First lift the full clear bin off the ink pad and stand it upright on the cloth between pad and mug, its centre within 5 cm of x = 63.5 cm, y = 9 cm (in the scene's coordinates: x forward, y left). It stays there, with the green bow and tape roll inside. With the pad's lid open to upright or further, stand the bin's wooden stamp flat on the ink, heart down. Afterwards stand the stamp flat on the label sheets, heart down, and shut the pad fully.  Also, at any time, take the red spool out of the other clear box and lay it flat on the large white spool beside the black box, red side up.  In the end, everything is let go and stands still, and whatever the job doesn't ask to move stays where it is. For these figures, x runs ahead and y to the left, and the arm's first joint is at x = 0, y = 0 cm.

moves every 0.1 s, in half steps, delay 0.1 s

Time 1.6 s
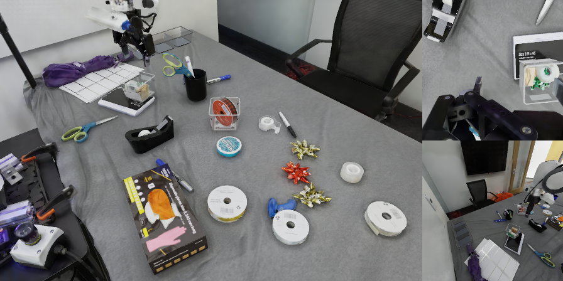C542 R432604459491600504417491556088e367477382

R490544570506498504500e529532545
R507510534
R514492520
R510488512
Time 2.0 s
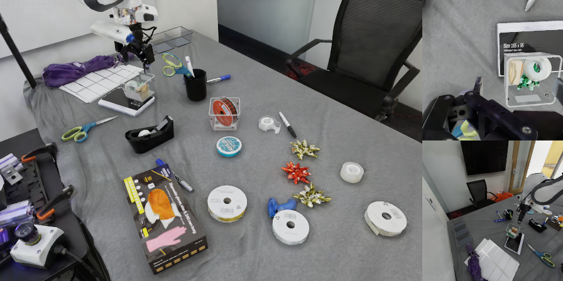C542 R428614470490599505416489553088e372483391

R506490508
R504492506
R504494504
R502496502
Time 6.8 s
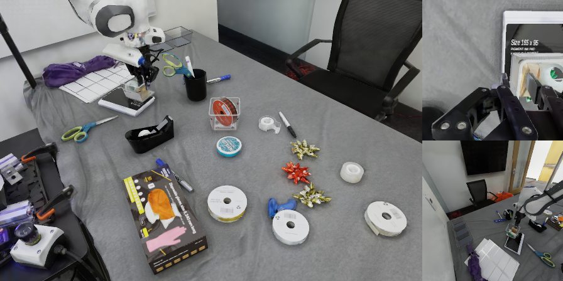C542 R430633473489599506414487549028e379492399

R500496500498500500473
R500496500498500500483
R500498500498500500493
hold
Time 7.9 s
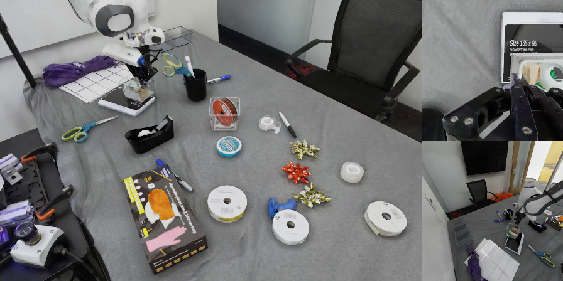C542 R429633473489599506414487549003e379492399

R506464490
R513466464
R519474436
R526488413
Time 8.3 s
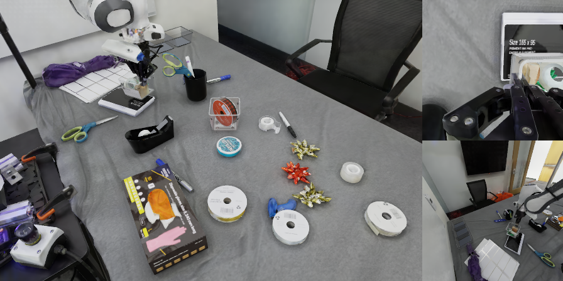C542 R430629472489599506414488550003e378490398

R526500397
R536504401
R544504409
R560506431504496498497
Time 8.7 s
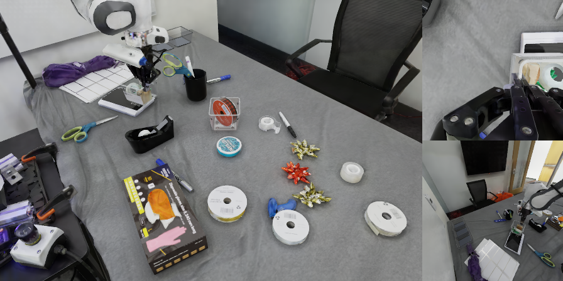C542 R435628460489599504415488551003e379488393

R571506448506496498497
R581508468506496498497
R590510484506496500497
R594516498
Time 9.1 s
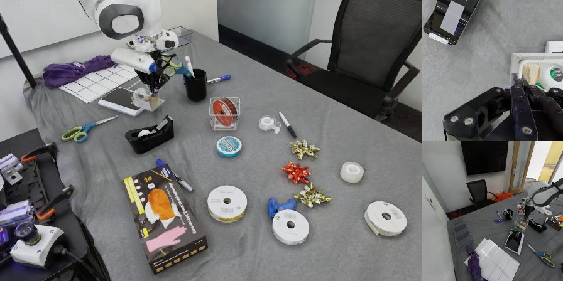C542 R445628451490599505415489551003e382488390

R592522504
R576526508
R564534507
R554536509
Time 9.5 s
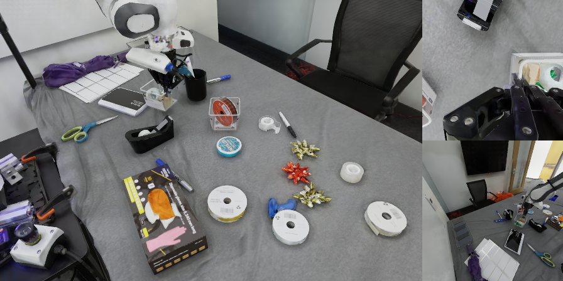C542 R456628449490599505415489551003e386491390

R546536507
R540534507
R530534505
R522534504
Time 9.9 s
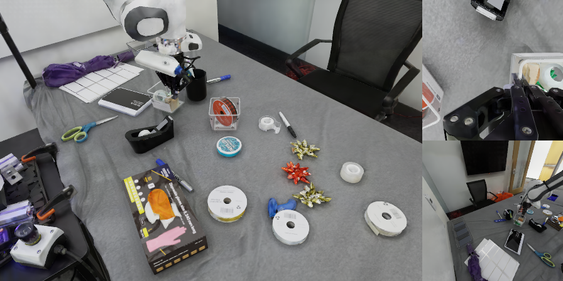C542 R461630450490599505415488551003e390495391

R516536504
R512536504
R512536504
R514530504
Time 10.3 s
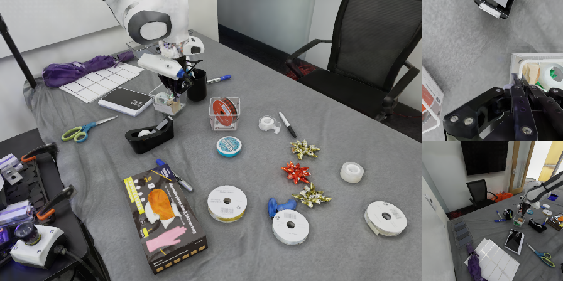C542 R462633450489599505415488551003e391497392

R514526504
R516520504
R516518504
R514516504
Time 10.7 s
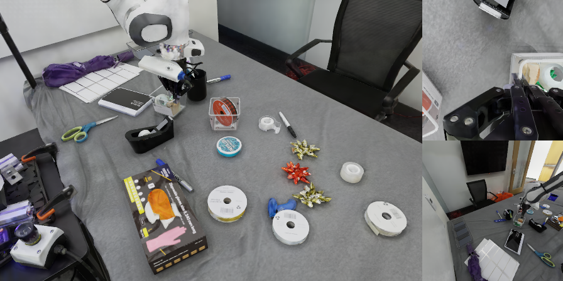C542 R462635450488599504415488551003e392498393

R514516504
R512516504
R510514506
R504508508
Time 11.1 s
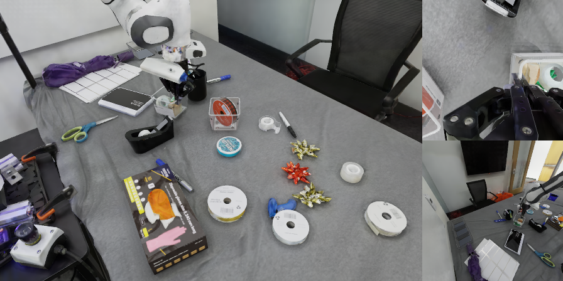C542 R463636449489599505414488549003e393499393

R500502508
R498500506
R496500504
R496500502
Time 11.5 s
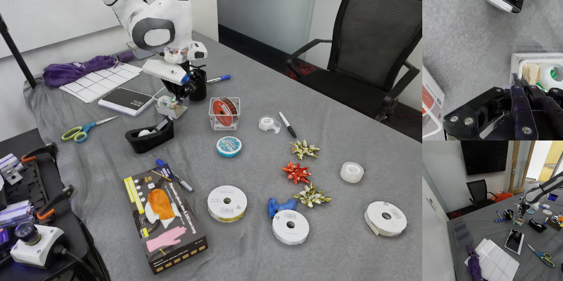C542 R464637450489599506414487549003e393499393

R496500502
hold
hold
hold
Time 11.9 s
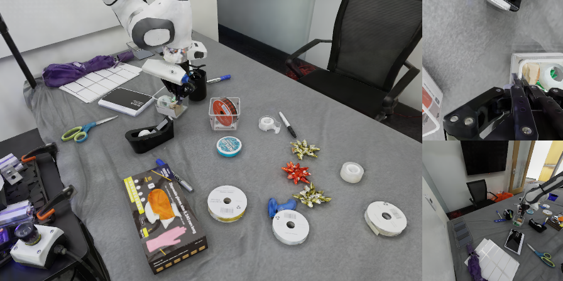C542 R464637451489599507414487549003e393499393

R498500498498500500527
R498500498498500500527
R498500498498500500525
R498500498498502500515
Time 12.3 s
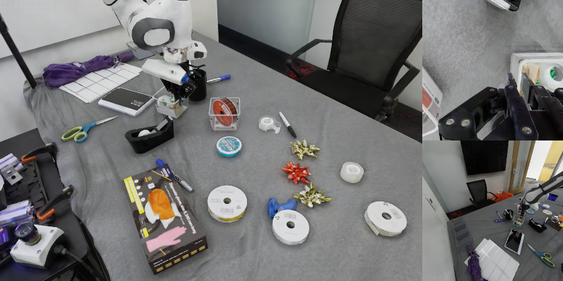C542 R464637451489599507414487549020e393499393

R498500496498502500505
hold
hold
hold
hold
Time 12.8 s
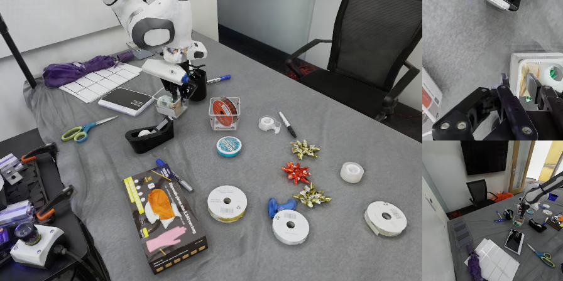C542 R464637451489599507414487549030e393499393

hold
hold
hold
R498476496
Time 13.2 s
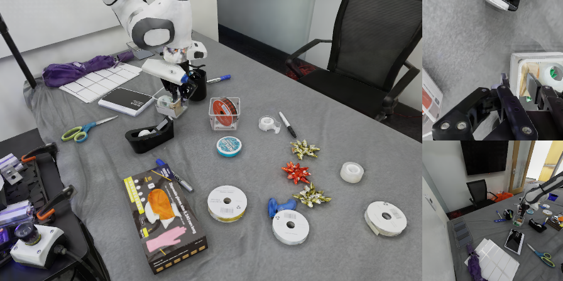C542 R464637451489599507414487550030e393499393

R498452498498498498500
R488450500490498484500
R478454504483498472500
R474468501483498474500
R466482503485498472500
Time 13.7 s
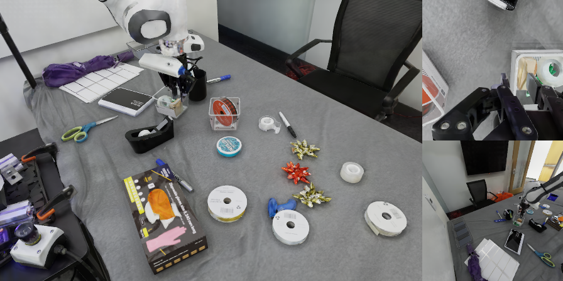C542 R463632452496600502414495550030e390497394

R472488499485500472500
R480492494487500470500
R486490494489500476500
R486490496491500478500
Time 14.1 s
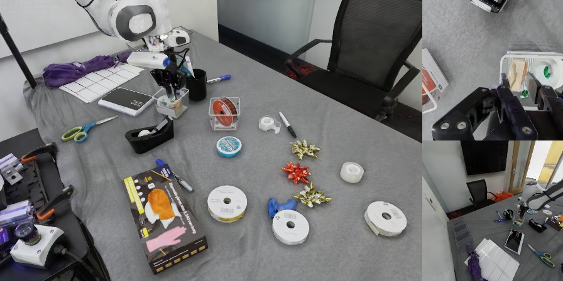C542 R459632453509599493414511550030e382494399

R486488496491498478500
R486488496489498476500
R486488498492498480500
R490490498496498486500
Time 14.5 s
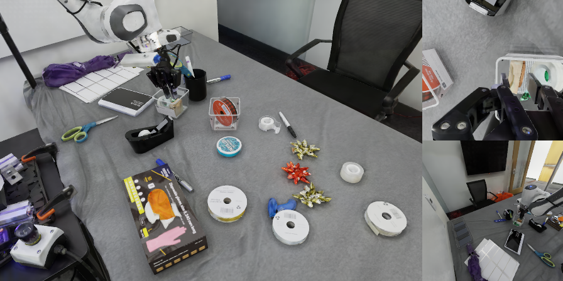C542 R457632453519597487416523549030e377494403

R496488496500498492500
R502488494
R504488492
R502488494
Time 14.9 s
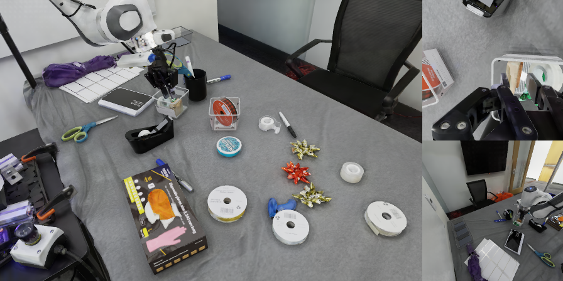C542 R457632453523596486417527549030e375493404

R498490496
R496492498
R496496500
hold
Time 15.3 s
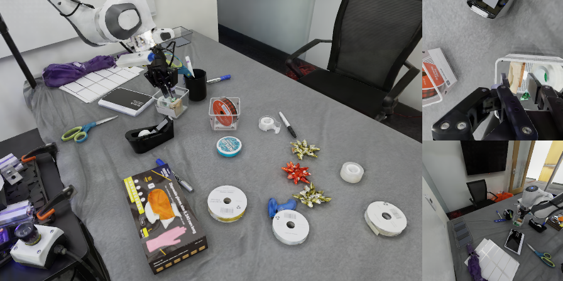C542 R457631453524596486417528548030e374492403

hold
R500504502
R500504502
R500502504
R500502504
R500502504
R500502504
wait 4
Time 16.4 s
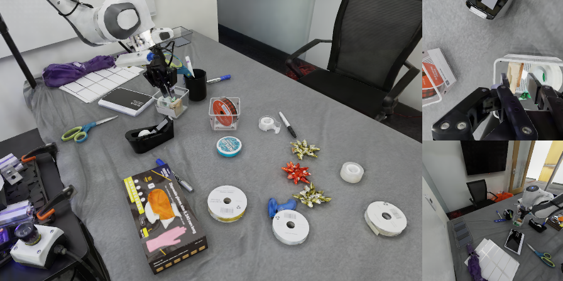C542 R456631453524596487417527548030e374492403

hold
R506514502
R506524502500498500500
R508528502
R510532502
R510530504
R512526504
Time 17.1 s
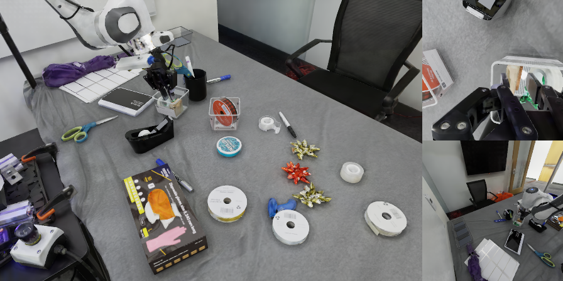C542 R456634453524596487416528547030e375493404

R514524504
R516522502
R518518500
R520516500
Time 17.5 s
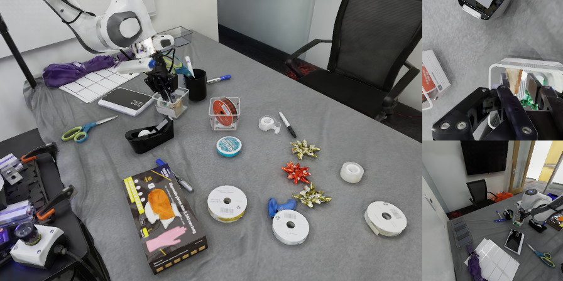C542 R456637453524596486416528547030e376495406

R518510502
R514508502
R512506504
R510506504
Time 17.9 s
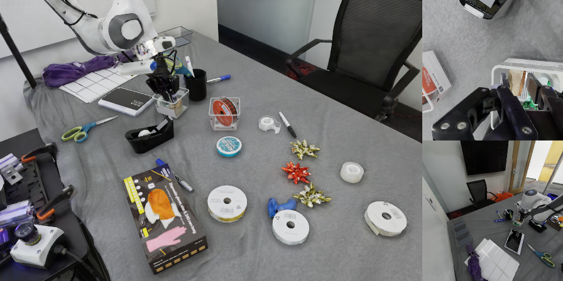C542 R457637452524596486416528547030e377496406

R510506504
R508506504
R506504502
R504502502
R502500500
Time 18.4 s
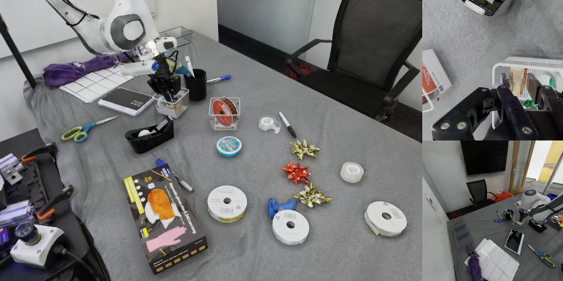C542 R458638453524596487417528548030e377497406

hold
hold
R498502500
R498506500
R498508500
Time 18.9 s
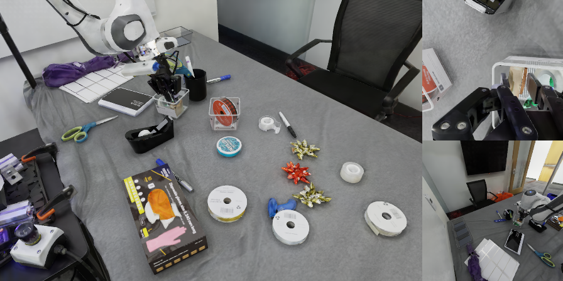C542 R459638453524596487416528547030e378497406

R498512500
R498514500
R498514500
R498516502
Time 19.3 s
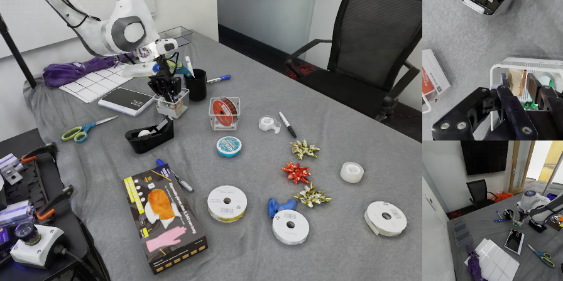C542 R458640453524596487416528547030e378498407

R498516502
R498512502
R498508502
R498504502
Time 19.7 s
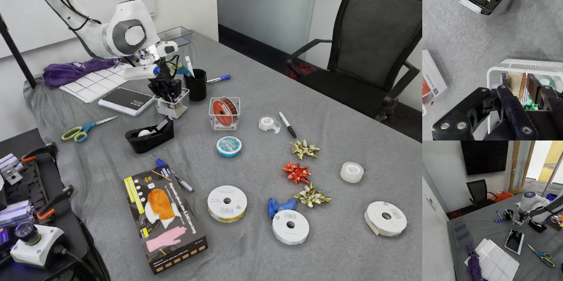C542 R458642452524596487416528547030e378499408

hold
hold
hold
R498500502500500500470
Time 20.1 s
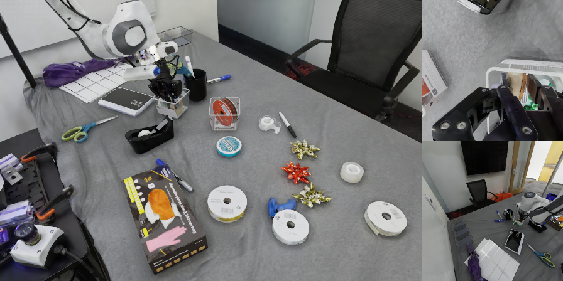C542 R458642453524596487416528547030e379499408

R498500502500500500470
R498500500500500500474
R498500500500500500476
R498500500500500500476
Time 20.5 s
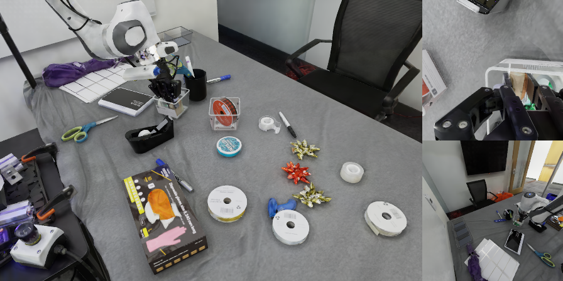C542 R458642453524596487416527547024e378499408

R498500500500500500476
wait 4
R498476500
R496452502
R494422502
R492398500
R484384496
R476380491
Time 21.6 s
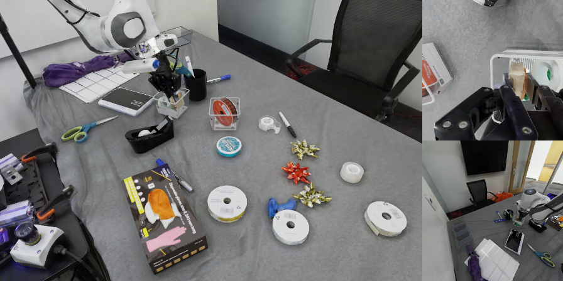C542 R459635455525596488417528548024e377495405

R452400499496498506490
R430424506496498506490
R410452516498498508490
R399474522498498510490
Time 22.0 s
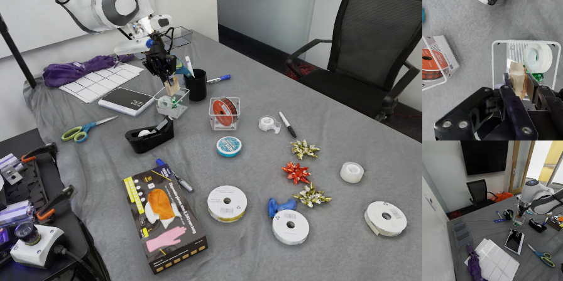C542 R455622459524596489416527547024e372489401

R395486524500502510490
R399488524500502508490
R403490524500504508490
R403488524500504508490
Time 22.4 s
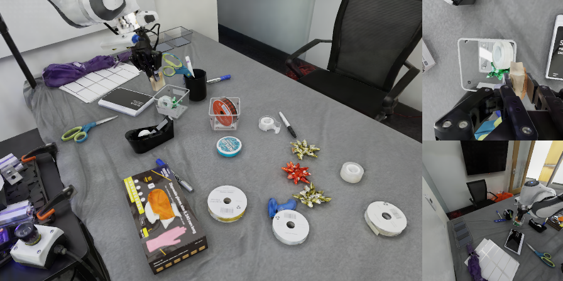C542 R441621466521597491414523546024e368487400

R405490526500504508490
R407492526500504508490
R407494526500504506490
R409498526500504506490
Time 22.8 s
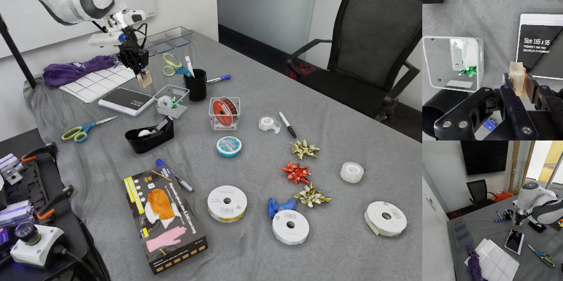C542 R428622474517598492413519546024e364486402

R411500526500504506490
R411502528500504508490
R415504528500504508490
R417508530500504506490
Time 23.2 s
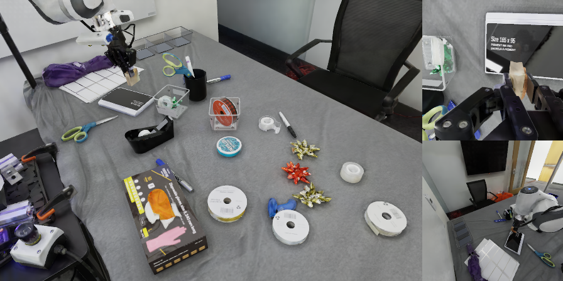C542 R415623481514599494413515546024e361486403

R419512532500504506490
R419514534498504506490
R421516538500504506490
R423514544500504506490
